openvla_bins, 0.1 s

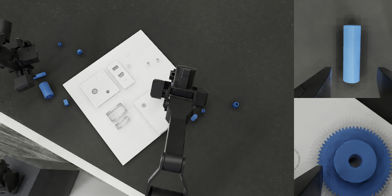R 115 -32 897, 12 -24 96, 98 21 -7, 47. L -425 -97 914, 17 22 96, 36 89 -27, 30. Camera 897, -1 -29 -96

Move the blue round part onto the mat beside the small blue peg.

128 127 130 128 128 128 143 128 128 128 128 128 128 90
